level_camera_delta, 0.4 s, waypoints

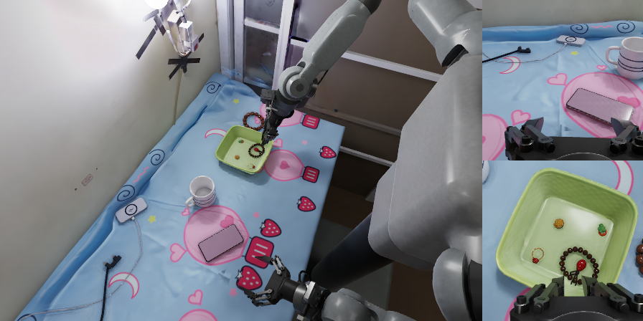R 86 888 632, -24 97 0, 4 1 100, 25. L 26 851 161, -71 57 42, 51 0 86, 89. Camera 979, 0 85 52, 100 -1 0

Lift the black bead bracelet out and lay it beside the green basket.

R503514485501503496495
